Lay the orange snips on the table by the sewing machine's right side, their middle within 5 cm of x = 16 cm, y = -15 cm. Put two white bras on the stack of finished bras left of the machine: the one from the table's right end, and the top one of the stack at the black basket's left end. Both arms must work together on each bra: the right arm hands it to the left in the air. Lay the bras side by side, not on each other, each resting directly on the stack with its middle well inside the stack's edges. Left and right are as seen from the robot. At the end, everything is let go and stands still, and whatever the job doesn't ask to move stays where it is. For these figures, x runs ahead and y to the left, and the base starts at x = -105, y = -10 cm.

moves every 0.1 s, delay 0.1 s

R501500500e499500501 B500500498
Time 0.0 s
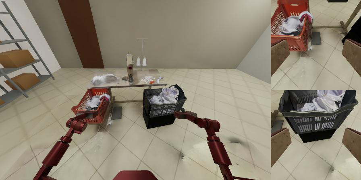C538 R605668384500562579600499501074e610639258 L403666385501561580600497500074e397639258 E500537

R501496503499502500500e497498507 L502501499
R505494504496504500500e494496513 L502501499
R508491505494505500500e492494518
R511489504493507501500e490493522
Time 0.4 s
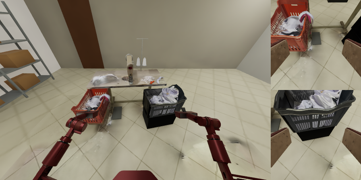C538 R608668384504566575600498497074e609639261 L403666385501561580600497500074e397639258 E500537

R513487502492508501500e488491525
R514486499490510502500e486488528
R515485495488512503500e485486530
R513482491488513504500e484483531
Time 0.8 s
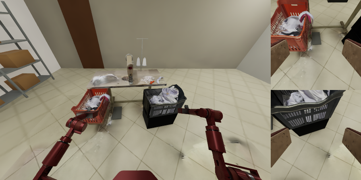C538 R615663383512577563599498483074e604634271 L403666385501561580600497500074e397639258 E500537

R510480486487515506500e484481531
R506480481486516507500e484479531
R501478477486515507500e483478529
R496477474486515508500e484477527
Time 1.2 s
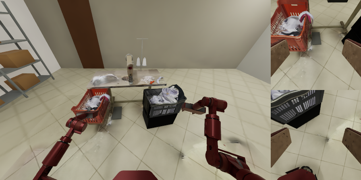C538 R620656375517590540592500461074e597626284 L403666385501561580600497500074e397639258 E500537

R492476473486516509500e485476526
R487475473487515509500e485476523
R484475474488513509500e486477520
R483476476489512509500e488479517
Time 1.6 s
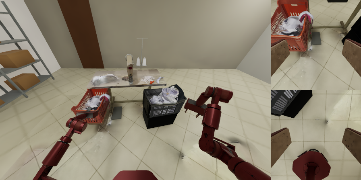C538 R616647362511598516581501441074e591617294 L403666385501561580600497500074e397639258 E500537

R483478479491510508500e490481514
R484481483493508506500e491485511
R487485488494506505500e494488508
R492490494497503503500e496492505
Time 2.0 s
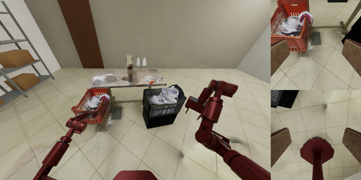C538 R610639352501600501571500430074e587610299 L403666385501561580600497500074e397639258 E500537

R497495499e498497502
R499498502
R499498502
R499497502
R499498502
R499498502
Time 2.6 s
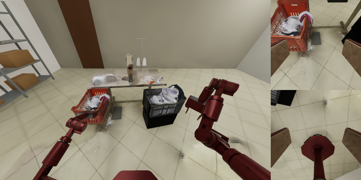C538 R609638351499600499570500429074e587608300 L403666385501561580600497500074e397639258 E500537

hold
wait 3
L510502498499503500500e501500501
L536507492496510501500e503499502
L569513481492519502500e507499504
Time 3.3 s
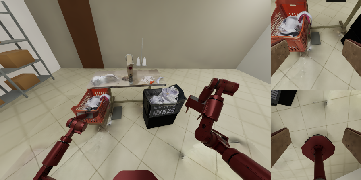C538 R609637352499600499570500429074e586608301 L407666385505561579600498496074e397639258 E500537

L598518464488529503500e510498505
L617520444486538505500e513498506
L624519423486545505500e515497506
L621516401487550505500e516497506
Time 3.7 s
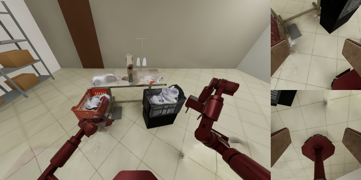C538 R609637352499600499570500429074e586608301 L452675365534576556586499448074e402638260 E500537

L605512384488552506500e516497505
L584508376489552505500e517497505
L560504380490549504500e516497504
L537501394492542503500e514497503
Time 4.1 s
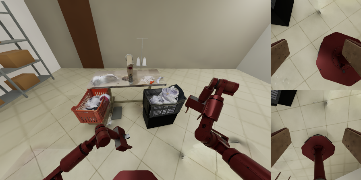C538 R609637352499600499570500429074e586608301 L494679315552585504524491403074e408637262 E500537

L520499419494532501500e510498501
L508499454496519501500e506499501
L502500485499507501500e502499501
L500500497
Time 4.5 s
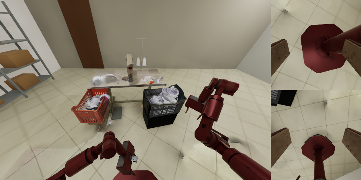C538 R609637352499600499570500429074e586608301 L503679286546586477484483403074e412636263 E500537

hold
hold
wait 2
E500628
E500628
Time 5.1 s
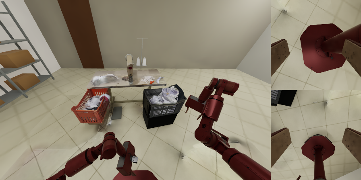C538 R609637352499600499570500429074e586608301 L503679285546586477483483403074e413636263 E500541

E500581
E500521
hold
hold
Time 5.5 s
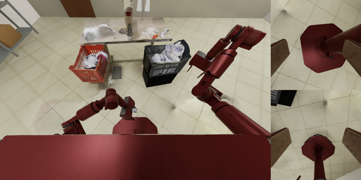C563 R608629351499600499570500428074e585600300 L501671285546586477483483403074e411628263 E500563

B505501501
B510502501
B515502501
B518503500
B519503500
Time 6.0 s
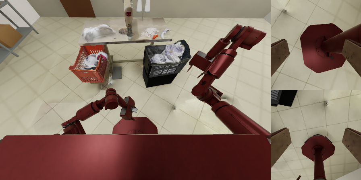C563 R607630352499600499570500428074e585601301 L501672287546586477483483403074e411629265 E500563

B518504501
B518504501
B518504501
B519504501
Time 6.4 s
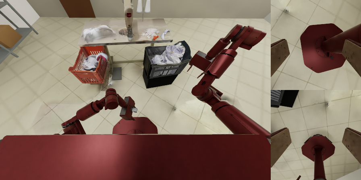C564 R606631347499600499570500429074e584601296 L500673281546586477483483403074e410630258 E500563

B519504501
B519504501
B519504501
B518504501
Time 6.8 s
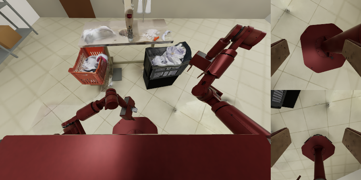C563 R607629352499600499570500428074e585600301 L501671286546586477483483403074e411628264 E500563

B518504501
B518504501
B519504501
B519504501
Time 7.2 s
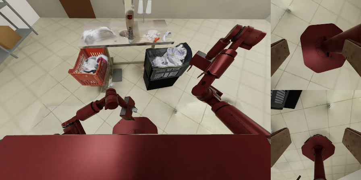C563 R606630349499600499570500428074e583601298 L500672283546586477483483403074e410629261 E500563

B519504501
B519503501
B519503501
B519504502
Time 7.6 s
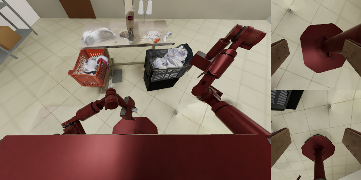C563 R609627349499600499570500428074e586598298 L503669283546586477483483403074e412626260 E500563

B518504501
B518504501
B518504501
B519504502
